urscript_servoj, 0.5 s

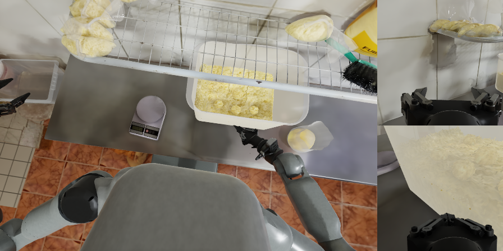R joints 45 -27 -111 125 46 -10 -26, 334 -235 70, 53 60 -60, 73 -68 -3, 0. L joints 123 -38 -122 -91 -51 27 79, 287 571 387, 83 -47 -30, -48 -88 3, 89. Camera 124 -33 963, 20 3 -98, 15 -99 0
servoj([0.7851, -0.4647, -1.9413, 2.1851, 0.8043, -0.1753, -0.4477]) # right
rq_move(255) # right
servoj([2.1423, -0.6629, -2.1352, -1.5868, -0.8980, 0.4798, 1.3771]) # left
rq_move(0) # left

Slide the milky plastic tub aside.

servoj([0.7807, -0.4864, -1.9163, 2.2006, 0.7907, -0.1687, -0.4464]) # right
